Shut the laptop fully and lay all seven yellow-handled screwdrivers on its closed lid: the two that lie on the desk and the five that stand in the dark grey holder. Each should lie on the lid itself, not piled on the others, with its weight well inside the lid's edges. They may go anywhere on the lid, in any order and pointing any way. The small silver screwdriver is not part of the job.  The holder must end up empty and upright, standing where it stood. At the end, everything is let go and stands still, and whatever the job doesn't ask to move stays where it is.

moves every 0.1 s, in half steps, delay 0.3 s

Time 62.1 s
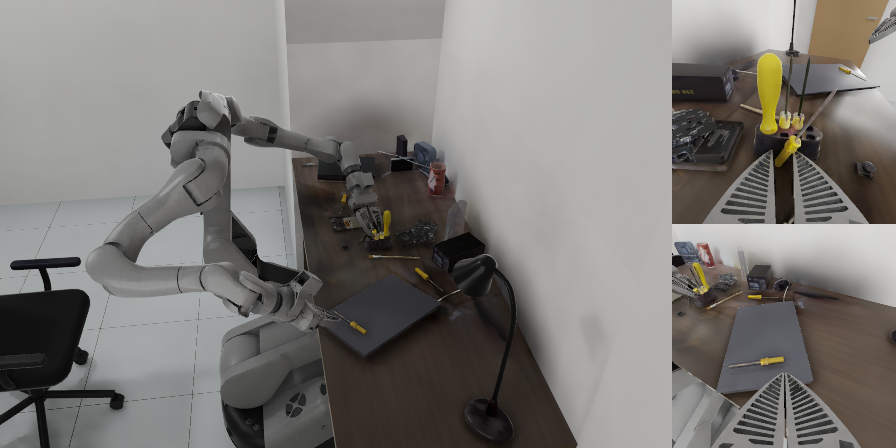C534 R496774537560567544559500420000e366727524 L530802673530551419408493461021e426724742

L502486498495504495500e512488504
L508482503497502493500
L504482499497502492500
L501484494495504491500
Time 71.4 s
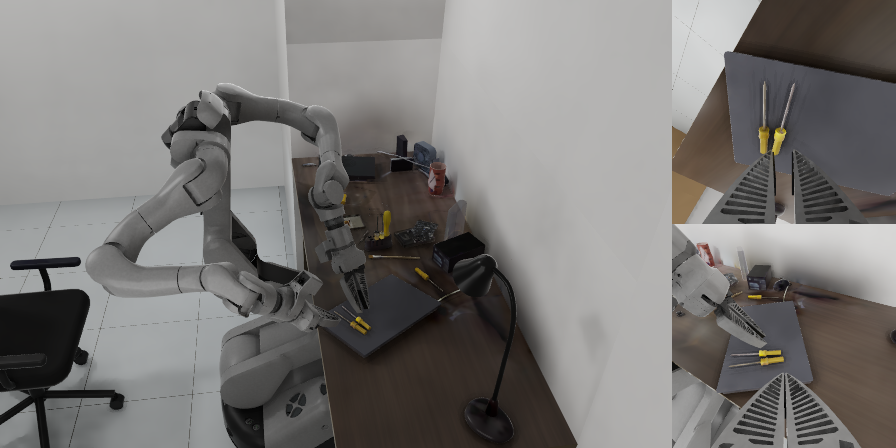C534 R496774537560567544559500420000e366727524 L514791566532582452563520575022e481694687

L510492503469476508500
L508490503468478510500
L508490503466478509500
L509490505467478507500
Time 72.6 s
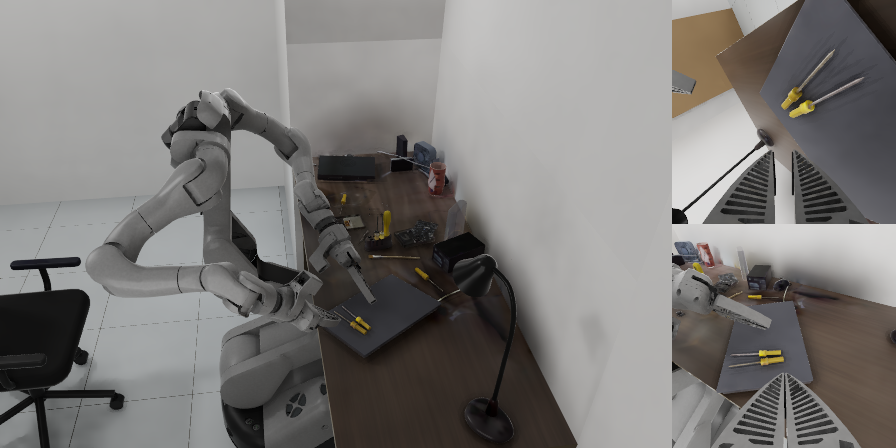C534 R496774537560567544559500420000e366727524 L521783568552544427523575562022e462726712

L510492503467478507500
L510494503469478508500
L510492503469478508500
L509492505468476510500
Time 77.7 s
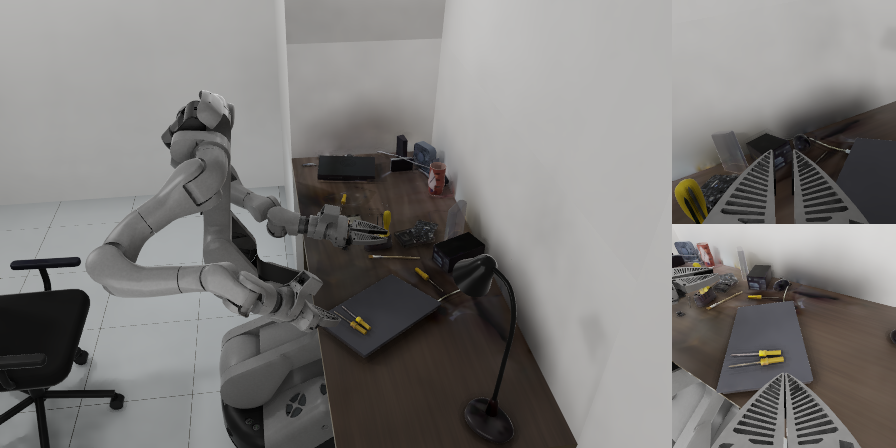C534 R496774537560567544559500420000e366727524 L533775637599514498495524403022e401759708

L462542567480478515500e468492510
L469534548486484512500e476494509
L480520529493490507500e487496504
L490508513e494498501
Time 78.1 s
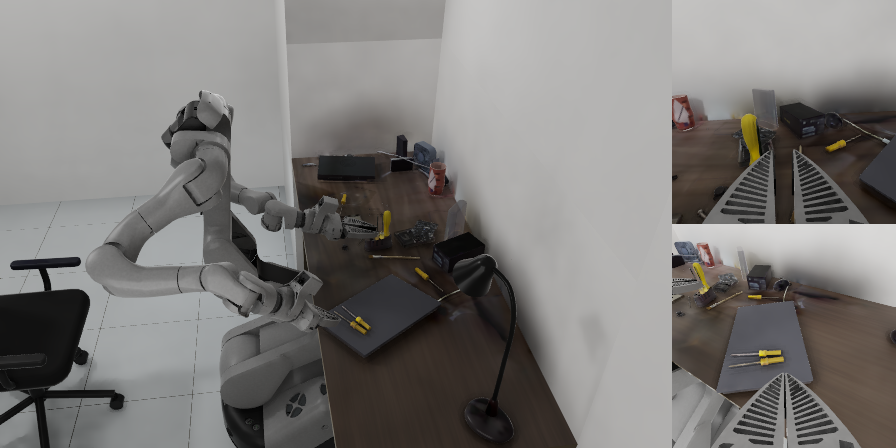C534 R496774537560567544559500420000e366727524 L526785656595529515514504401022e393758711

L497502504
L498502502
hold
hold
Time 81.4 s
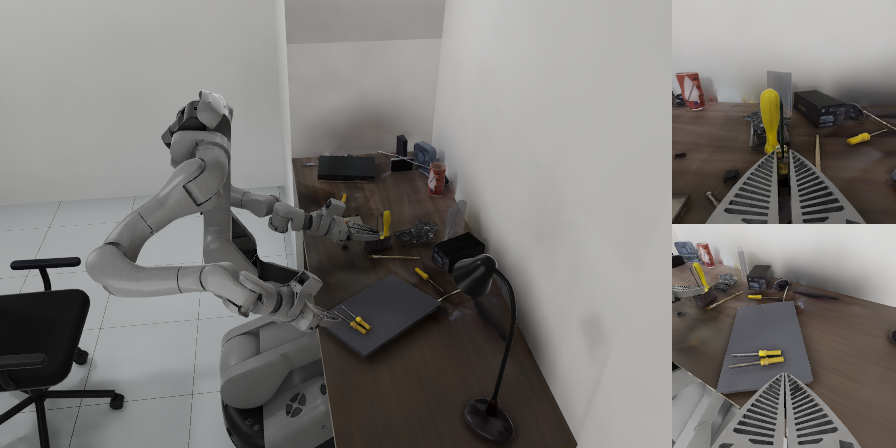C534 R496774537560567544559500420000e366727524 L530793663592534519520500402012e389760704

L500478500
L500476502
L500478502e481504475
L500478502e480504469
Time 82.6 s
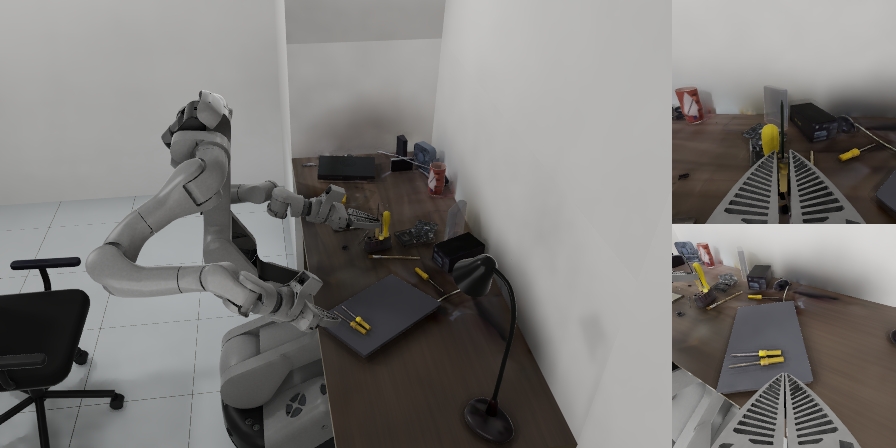C534 R496774537560567544559500420000e366727524 L530780662593534515516501401012e383760699

L498490486512538500490
L496490485512538502490
L496488485512538502490
L498488486512538500490
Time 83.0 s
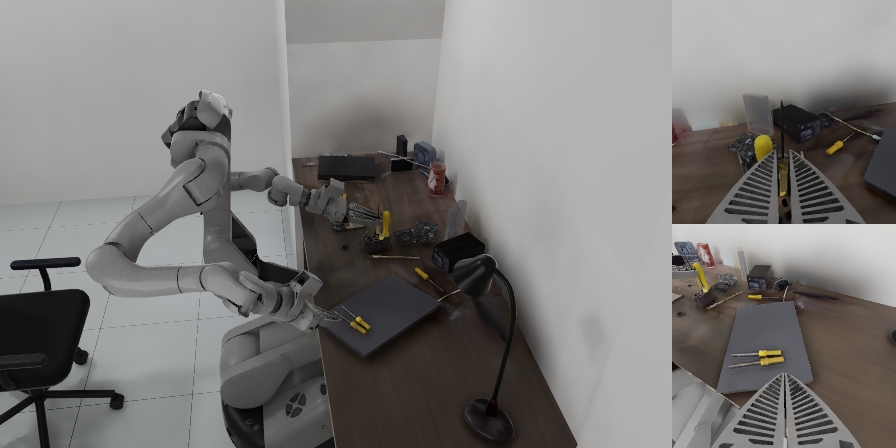C534 R496774537560567544559500420000e366727524 L531777660594533496492509401012e382754714

L498488486512538500490
L498488488512538500490
L499488490512538500490
L499488490512538502490
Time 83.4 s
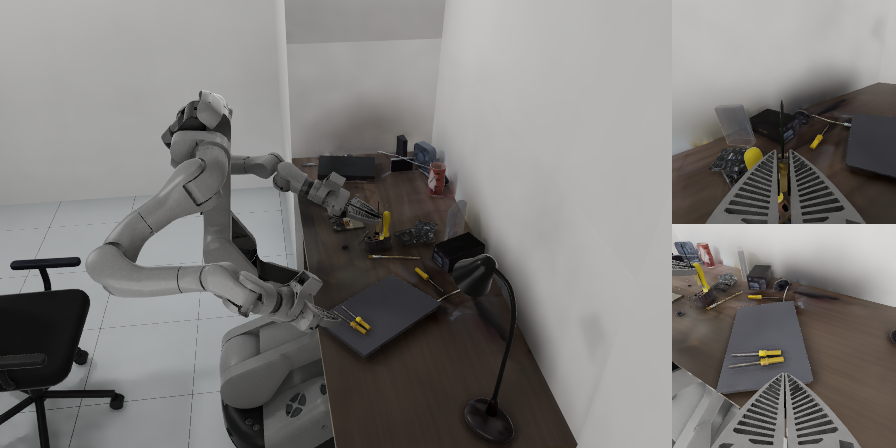C534 R496774537560567544559500420000e366727524 L530775658590535474467517407012e385744729

L501488490512536502490
L503484492512536500490
L503482494512536500490
L505480495512536498490
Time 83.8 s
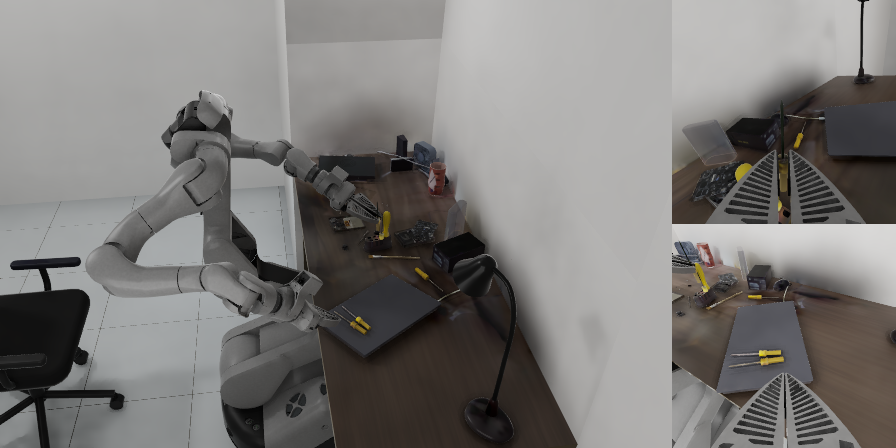C534 R496774537560567544559500420000e366727524 L530772655580538454443524421012e390732740

L505480495512536498490
L505480495512538500490
L508476497512536498490
L514472502513536496490
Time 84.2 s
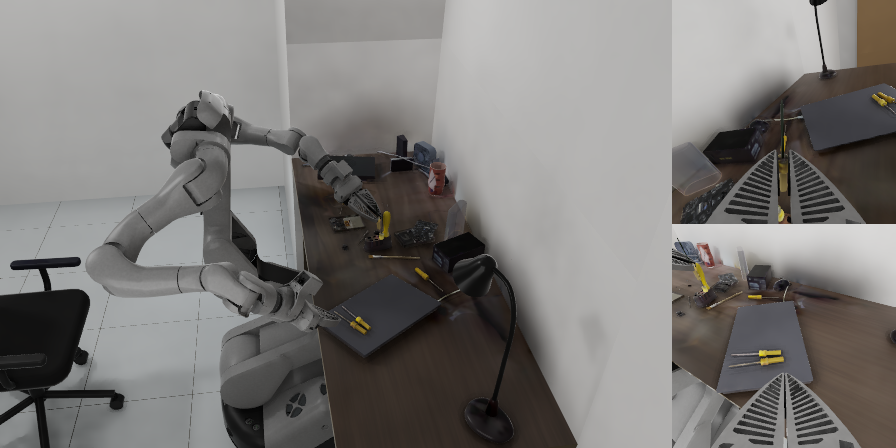C534 R496774537560567544559500420000e366727524 L529770652566543438425529441012e399723746

L514474502513536496490
L516470502513536494490
L516468498511536494490
L517466496511536496490
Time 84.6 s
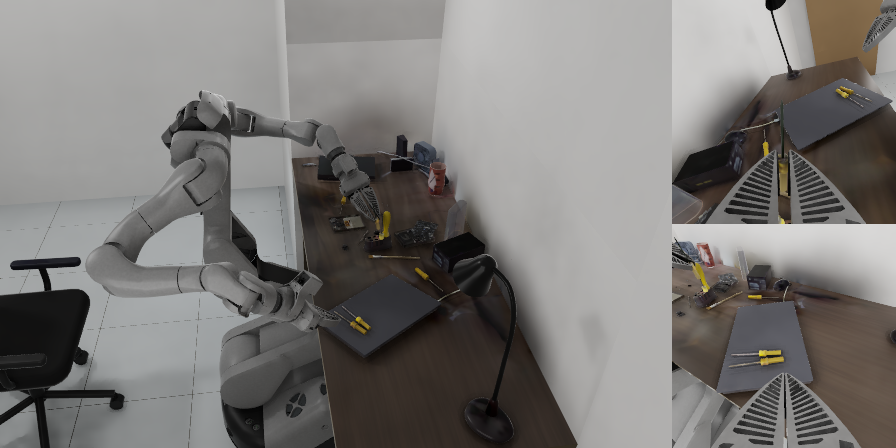C534 R496774537560567544559500420000e366727524 L528769650546549426411532466012e411717748

L515466496513534496490
L515466494511534496490
L513470494511536496490e590460481
L515476496507522495490e558464490
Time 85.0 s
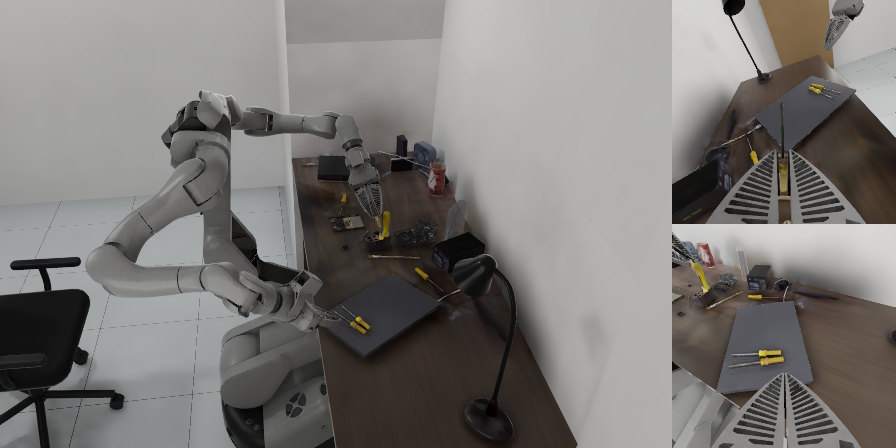C534 R496774537560567544559500420000e366727524 L528766649526556421406533493012e425716746

L520468505501506494490
L504484499
L500492498
L498494498
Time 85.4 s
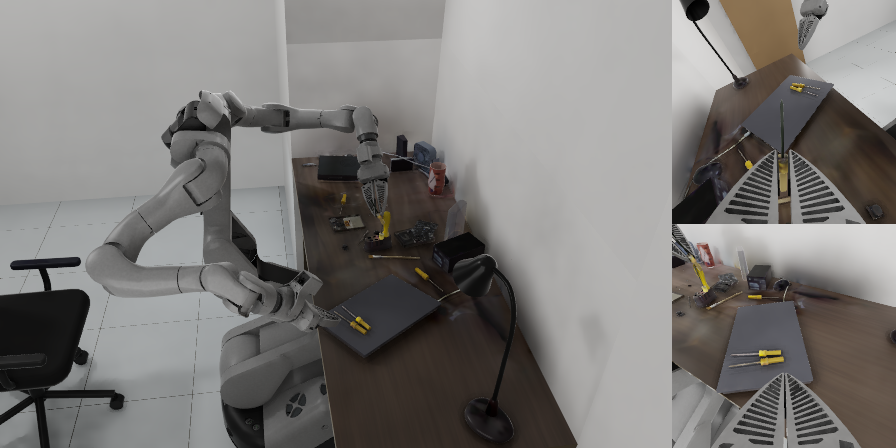C534 R496774537560567544559500420000e366727524 L529763648512561422407535513012e438711743

L498494498
L498496498
hold
hold
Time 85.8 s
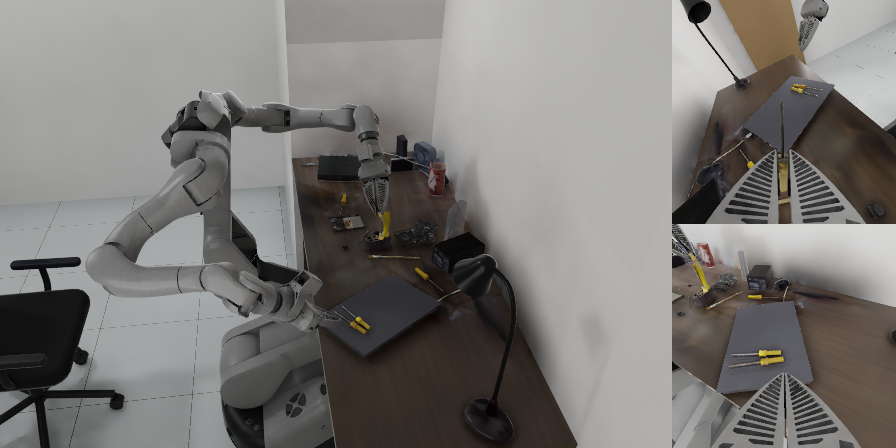C534 R496774537560567544559500420000e366727524 L529762648512560421407535513012e439711743

L503500496500500498490e502502498
L508506487503504492490e509506493
L516514472506508487490e520512485
L522526457509514481490e532516476
L527530441510520473490e541520468
L527532425513524468490e548520459
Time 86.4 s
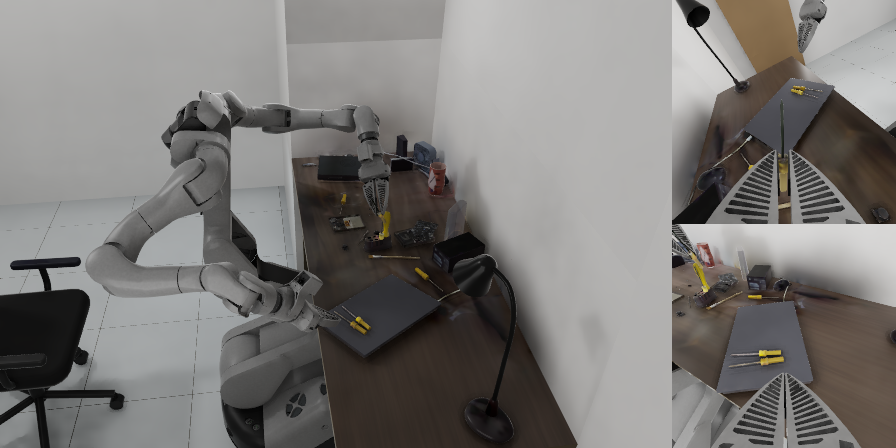C534 R496774537560567544559500420000e366727524 L530762646512560421409538515012e440712742

L523534408515530464490e556520450
L518534393516536460490e562518438
L509532380518542458490e565516431
L497532370521546455490e566510421
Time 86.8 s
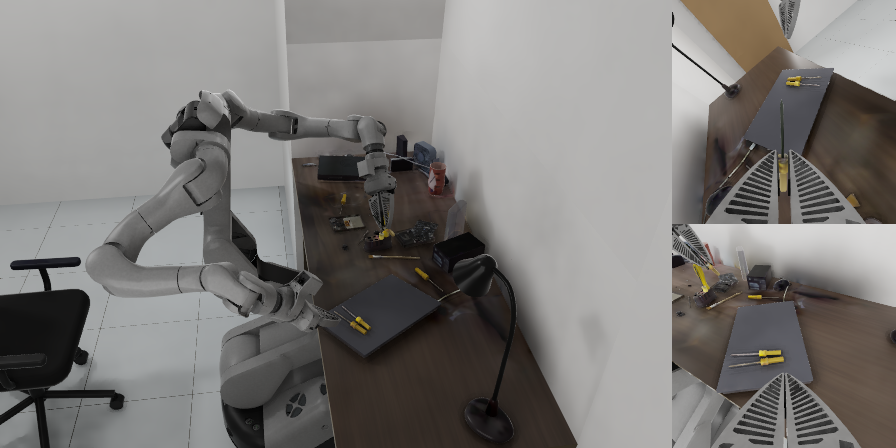C534 R496774537560567544559500420000e366727524 L534769633512564424420552531012e448715735

L485532364521552453490e565504414
L473534367523556453490e562496408
L466536374527560451490e559490401
L458538383527562451490e553484399
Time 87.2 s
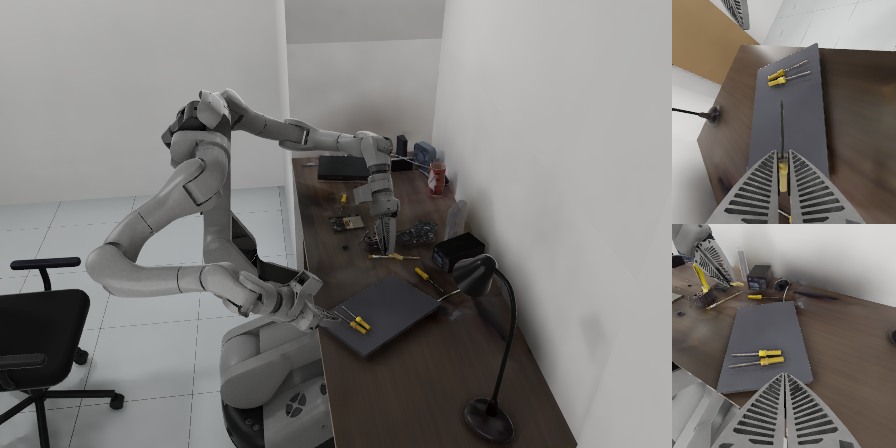C534 R496774537560567544559500420000e366727524 L534777610510572431452564560012e460718721

L454538396529564454490e545478399
L458538415531562454490e537472400
L463534432533560456490e530470403
L471532451532556460490e521470408
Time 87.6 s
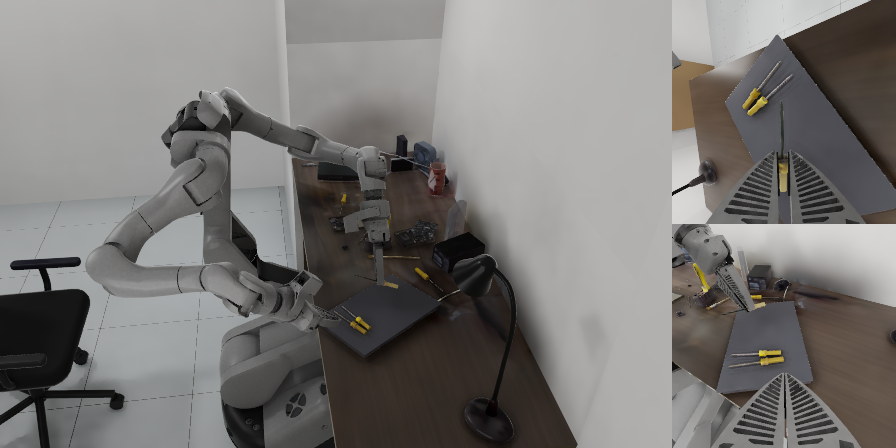C534 R496774537560567544559500420000e366727524 L526787587508581442503558582012e471716703

L479528465532550462490e514470415
L487522476531544466490e509470425
L496514485527538470490e504472434
L503508490522530475490e502478448
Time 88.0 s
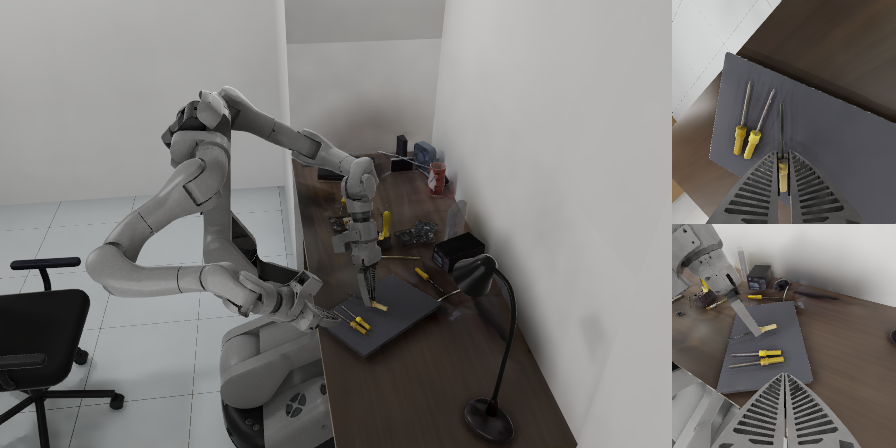C534 R496774537560567544559500420000e366727524 L519795576513590458550530581012e477711684

L507504497517522482490e500484460
L506502499512512488490e500490474
L506502501505504493490e500496488
L508500501
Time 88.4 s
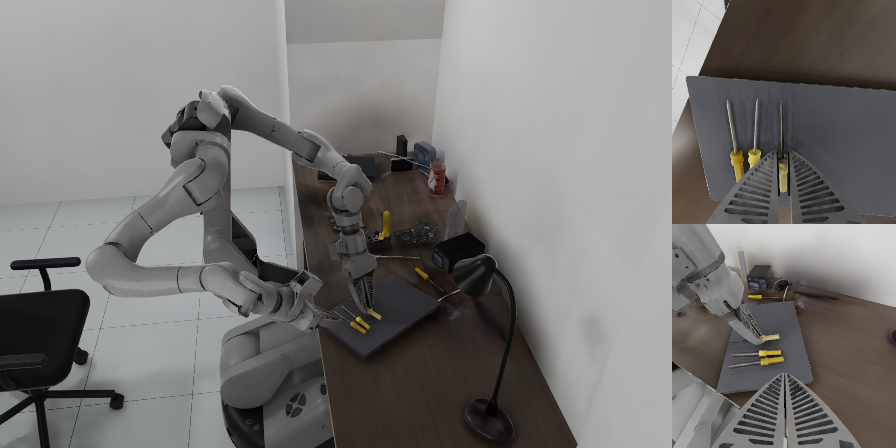C534 R496774537560567544559500420000e366727524 L518798573521593471572506569012e478706673

L508500501
L508500503
L510500503
L508500503
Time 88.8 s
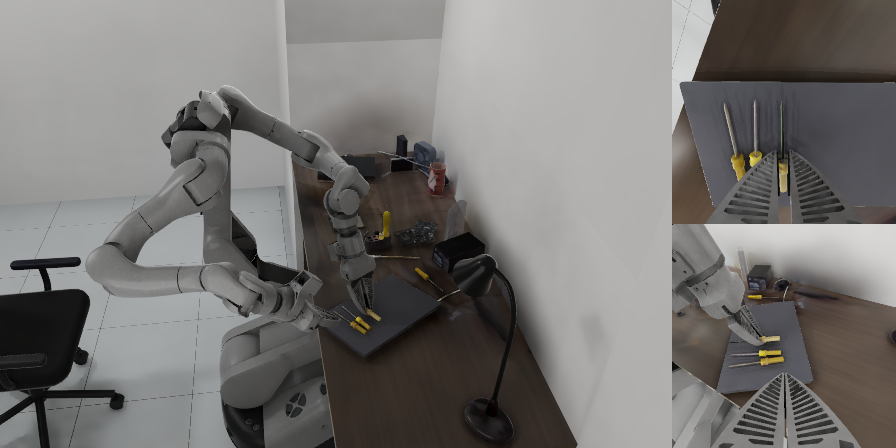C534 R496774537560567544559500420000e366727524 L517799573523593473575501566012e478705670

L504500501
hold
hold
hold
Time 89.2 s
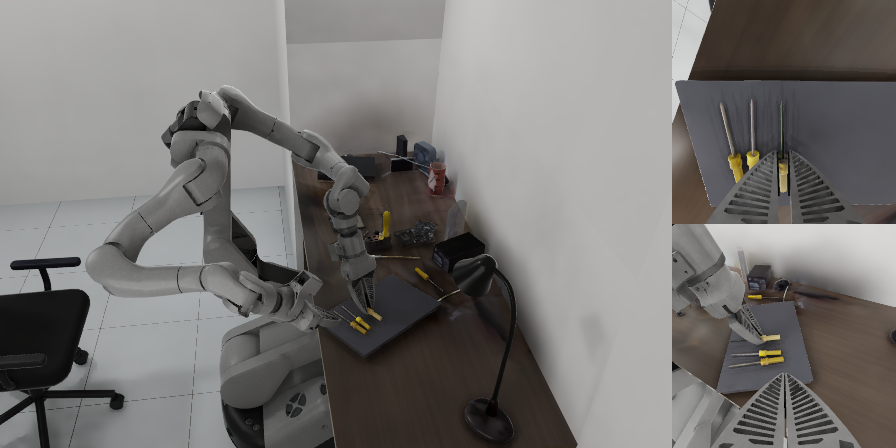C534 R496774537560567544559500420000e366727524 L518799573524593473575500567012e478705671

hold
L500500500500502500522
L500498500500502500522
L500492502502500500519e508468499
L498486502e510458499
L503468496
L501466496
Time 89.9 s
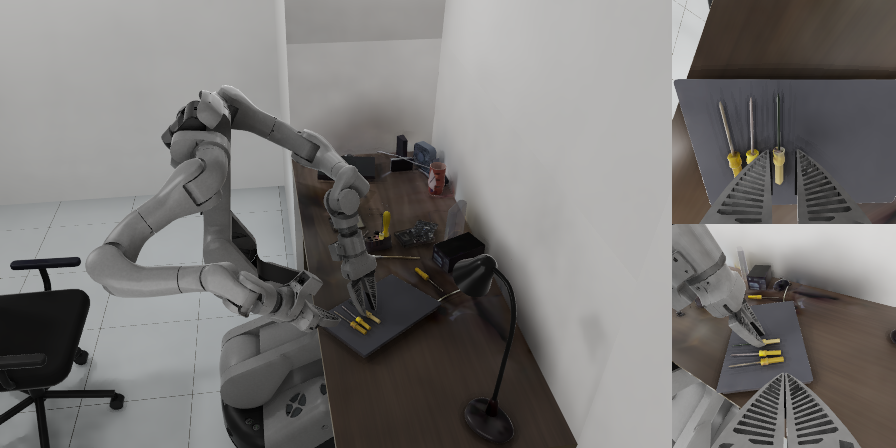C534 R496774537560567544559500420000e366727524 L518799573524593473575500566031e478704671

L496468497
L494468497e507456505
L494462497e509444505
L505448497
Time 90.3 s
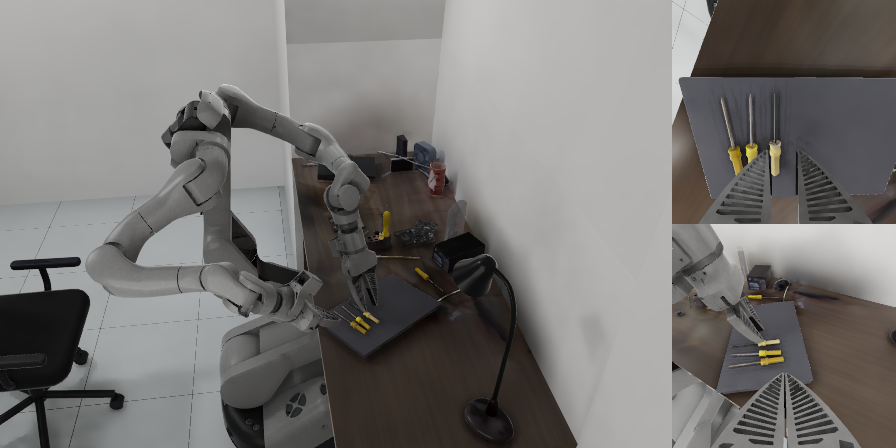C534 R496774537560567544559500420000e366727524 L519794574525593474575499567033e479698670

L500466498
L496486497
L494496497
L495496495
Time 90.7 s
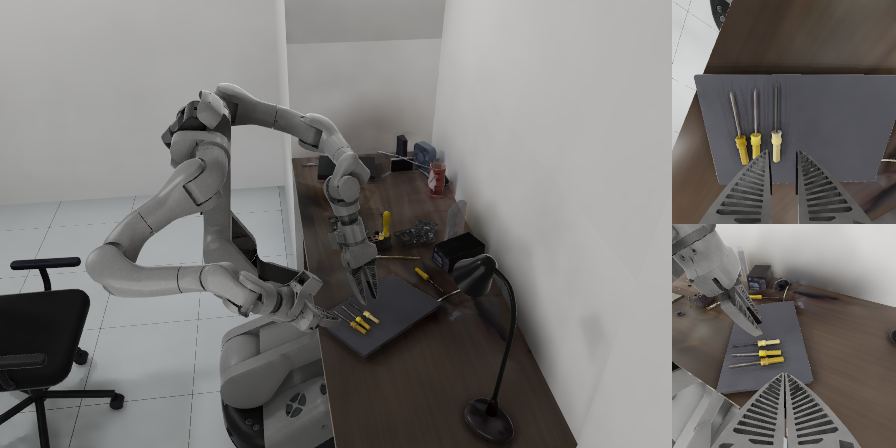C534 R496774537560567544559500420000e366727524 L519787574525593474575499566033e480691671

L493496495
L493496495
L494498497
L496498497
hold
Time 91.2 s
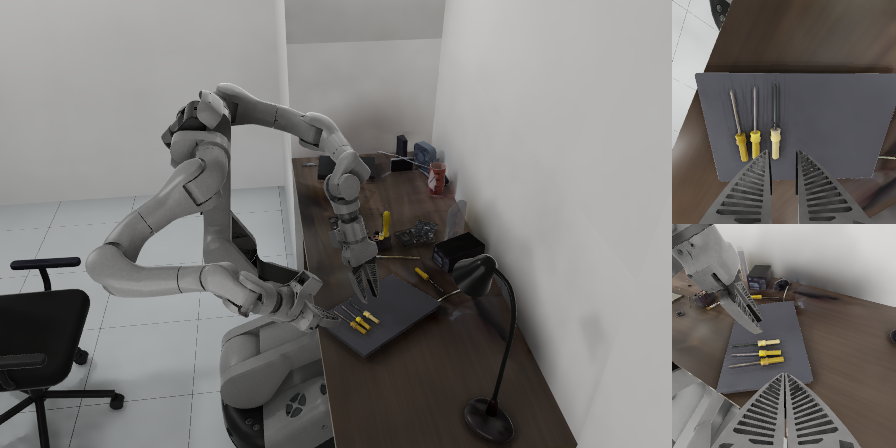C534 R496774537560567544559500420000e366727524 L519786574525593474575499567033e481690671

hold
hold
hold
L499502504497498504500e501504508
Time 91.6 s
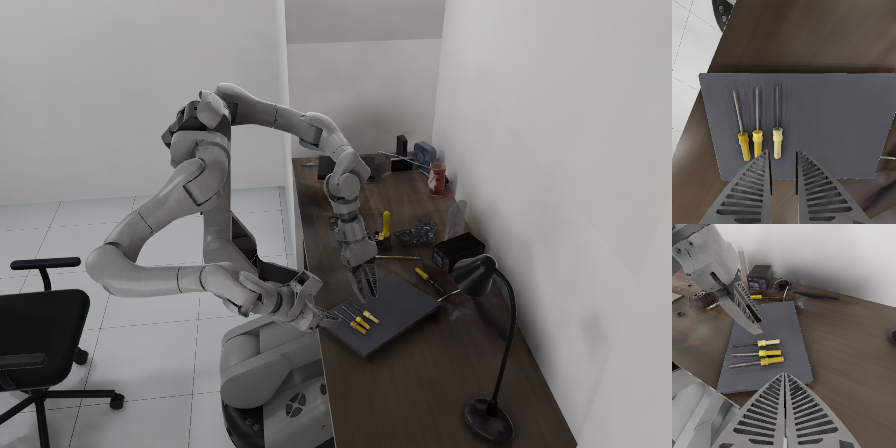C534 R496774537560567544559500420000e366727524 L519786573524593474575500566033e481690671

L500502516492490513500e502510527
L501506535486478524500e505520551
L506506553481466534500e501530575
L516500571476456541500e496540596
L525494589471448546500e486544613
L537488606466440550500e473546627
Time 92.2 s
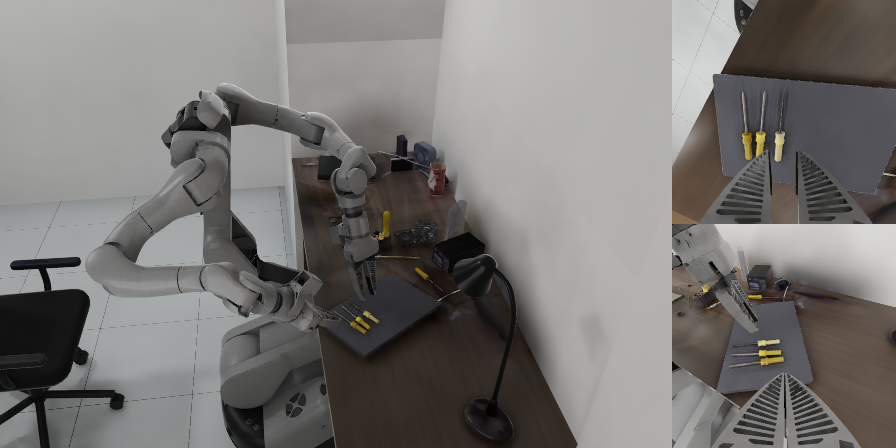C534 R496774537560567544559500420000e366727524 L517785576515594468567514573033e481692678

L550478627464436549500e458546635
L560470646463434547500e444542635
L565464665463434545500e428534633
L566460683466434539500e417522625
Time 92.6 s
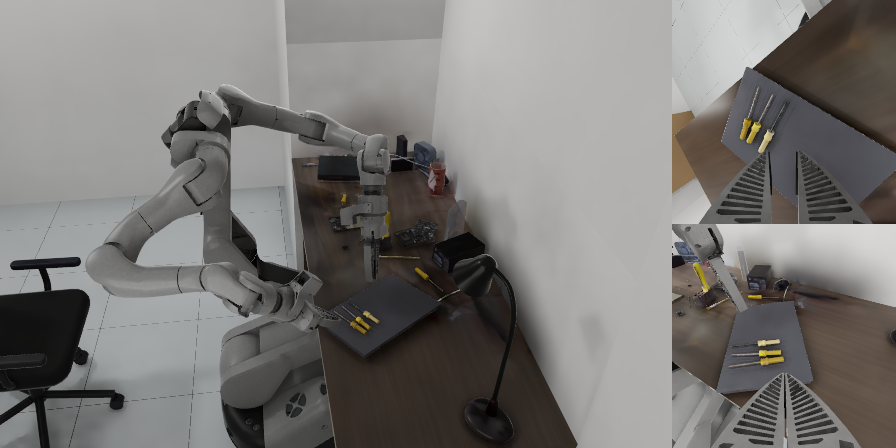C534 R496774537560567544559500420000e366727524 L522780592499586448528550582033e477700700

L564458695469436534500e411512614
L554454698472442528500e407502600
L543454690476448523500e411492584
L533458675481454517500e417486569
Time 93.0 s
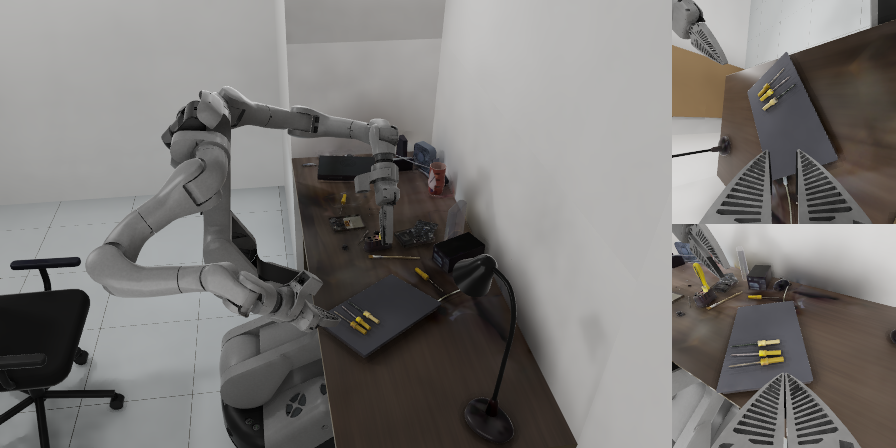C534 R496774537560567544559500420000e366727524 L535767622505567426475573564033e464705725

L521462647486464512500e430484552
L508472610491474509500e446484537
L502488569495484505500e467490521
L500502530499494504500e487496508
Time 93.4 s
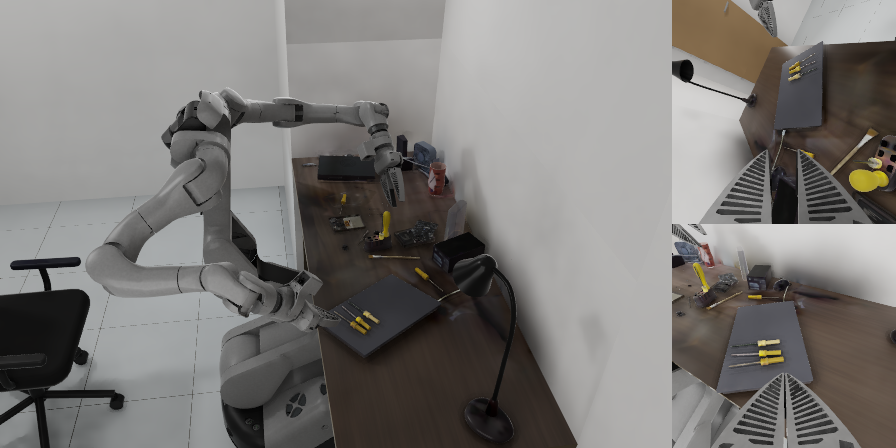C534 R496774537560567544559500420000e366727524 L544754656523554419448577536033e448704740

L499506508
L498506502
L496506499
L496506499
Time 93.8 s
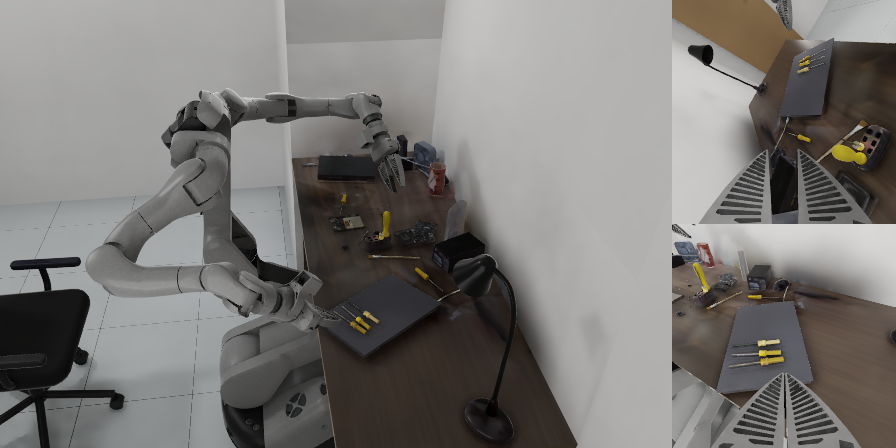C534 R496774537560567544559500420000e366727524 L546750668529552419443577528033e442702744

L496506499
L496504499
hold
hold
L500506502497496506500e496502501
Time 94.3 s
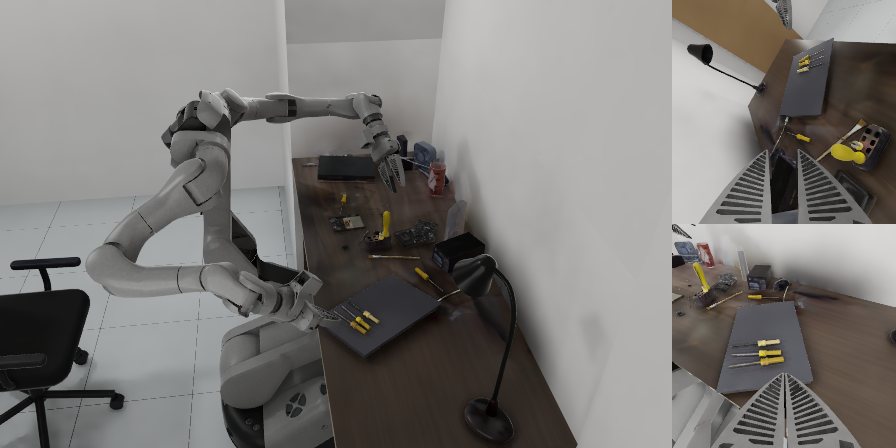C534 R496774537560567544559500420000e366727524 L545751668529552419442577528033e442702744

L499514510487486518500e487508504
L495528520474476537500e479516505
L485546530466468556500e473520506
L476562541462462567500e468522510
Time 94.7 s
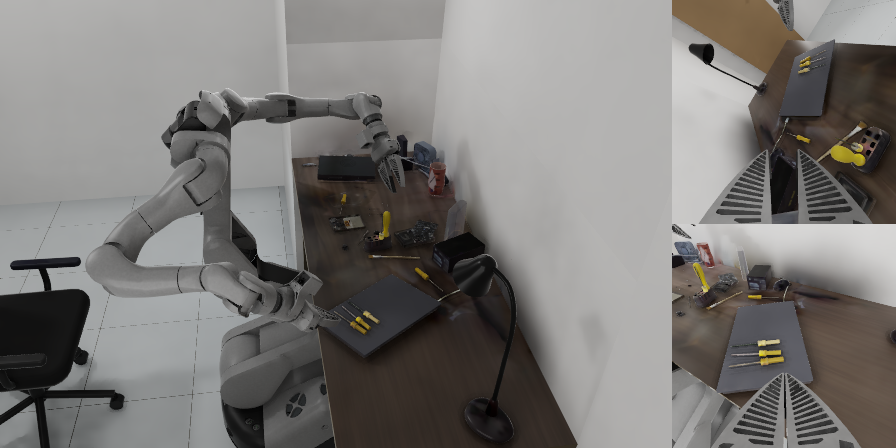C534 R496774537560567544559500420000e366727524 L545751668529551419439575525033e441703745

L465570543461462575500e462522509
L454572538461468575500e467520507
L453560532462474567500e471516506
L457550528470480554500e475512504
